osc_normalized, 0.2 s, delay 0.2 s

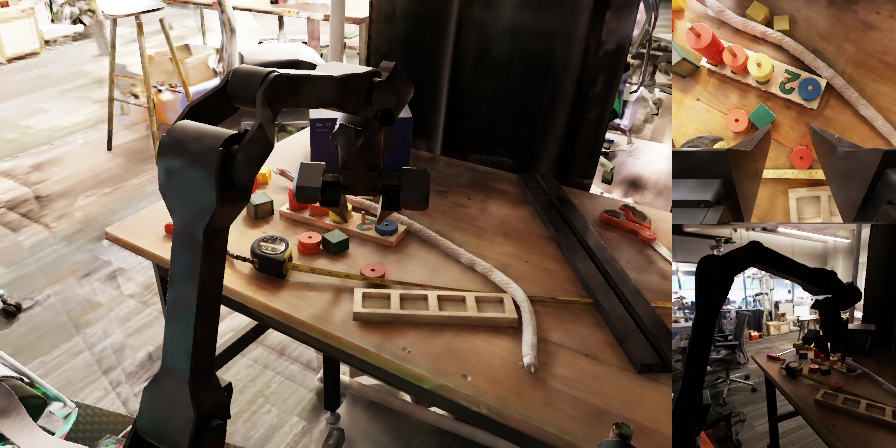R 438 0 69, 38 13 -92, 34 -94 0, 43. Camera -299 -334 519, 77 40 -50, 46 -89 0

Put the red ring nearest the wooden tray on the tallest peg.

[-0.074, -0.046, -0.025, -0.002, -0.005, 0.007, 0.00]
